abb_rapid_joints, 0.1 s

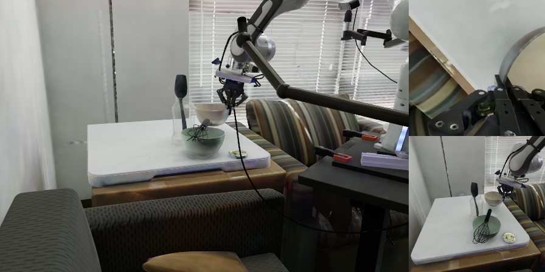R joints -19 42 11 -106 -4 155 59, 667 -93 88, 15 6 -99, 92 36 16, 4. Camera -153 1066 405, 61 -74 -28, -77 -63 1
MoveAbsJ [-19.5,42.2,10.9,-106.0,-3.8,155.3,59.4], vmax, fine, tool0;
g_MoveTo 4.2;

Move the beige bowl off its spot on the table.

MoveAbsJ [-15.4,48.9,6.1,-92.7,-1.7,149.6,69.7], vmax, fine, tool0;
g_MoveTo 0.0;
